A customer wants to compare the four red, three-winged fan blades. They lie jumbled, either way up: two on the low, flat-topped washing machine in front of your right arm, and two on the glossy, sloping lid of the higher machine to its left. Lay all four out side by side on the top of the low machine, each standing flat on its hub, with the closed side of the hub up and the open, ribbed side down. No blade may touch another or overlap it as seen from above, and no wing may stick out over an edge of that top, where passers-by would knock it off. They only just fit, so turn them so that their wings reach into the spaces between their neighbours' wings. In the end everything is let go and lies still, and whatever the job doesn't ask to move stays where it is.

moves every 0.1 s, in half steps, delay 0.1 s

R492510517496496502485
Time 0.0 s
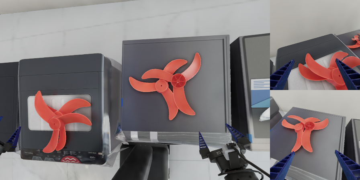C578 R543670225471558576594501534104e555638110 L336641229537529588592500461104e324641108

R484520532491492505485
R476526548491490507492
R474530553491492505500
R472530555492492503500
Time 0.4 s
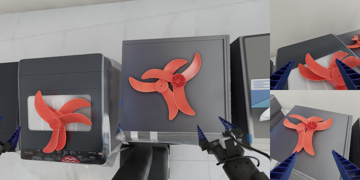C578 R540674232465561571592506539089e559635118 L336641229537529588592500461104e324641108

R474530555491492505500
R476532556493492505500
R476532556494494503500
R474532553492494503500
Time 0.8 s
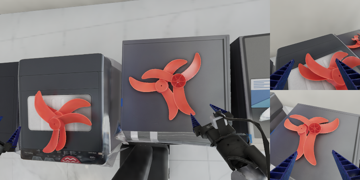C578 R534681244459563566589512544089e562629133 L336641229537529588592500461104e324641108

R474530553494492503500
R478530556494494503500
R473530557494494503500
R469530559496494504500
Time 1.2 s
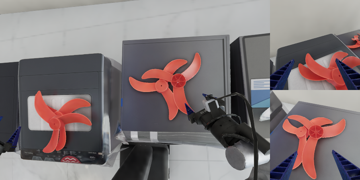C578 R529687255454566560586516548089e562629149 L336641229537529588592500461104e324641108

R469528557496496504500
R482514534
R487512529
R484520532
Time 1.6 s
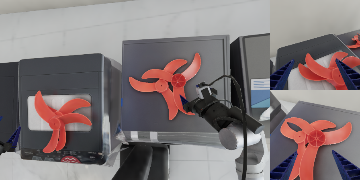C578 R524692264452566558585519549089e558638160 L336641229537529588592500461104e324641108

R481520530
R490510521
R492510515
R490512515
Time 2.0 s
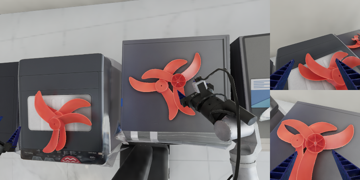C578 R521696269452566558585519549089e556642165 L336641229537529588592500461104e324641108

R488512513
R493510511
R495508509
R495506509
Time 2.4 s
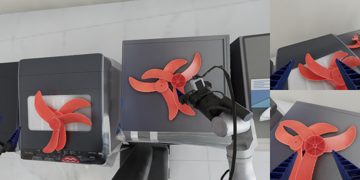C578 R520698271452566557585519549089e554644167 L336641229537529588592500461104e324641108

R493506507
R493506507
R495506508
R495504506
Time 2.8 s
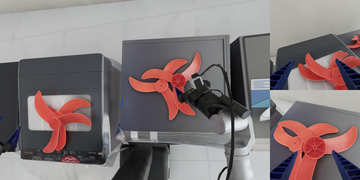C578 R519699273452566557585519549089e553645169 L336641229537529588592500461104e324641108

R498502502
hold
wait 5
R493514505500498500500
R487530511
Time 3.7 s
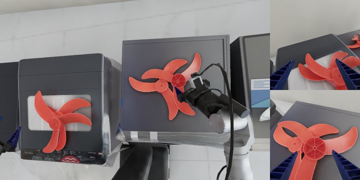C578 R519700274452566557585519550089e552646170 L336641229537529588592500461104e324641108

R483538510
R482536514
R485532512
R489526511
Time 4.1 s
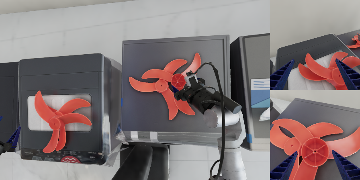C578 R515707276451566557584519550089e549650173 L336641229537529588592500461104e324641108

R493518507
R493514505
R498506504500500502460
R500502502498500502460
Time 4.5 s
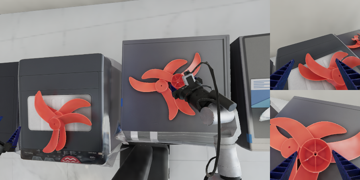C578 R513711277451566557584519550083e547652174 L336641229537529588592500461104e324641108

R500498502500500500460
R500500500500500500460
R500500500500500500460
R500488500
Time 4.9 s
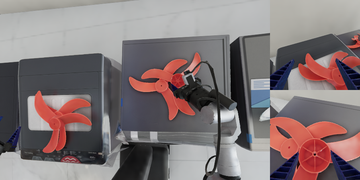C578 R513711278451566557584519550076e547652175 L336641229537529588592500461104e324641108

R500476500
R502454502
R502442502
R502440504
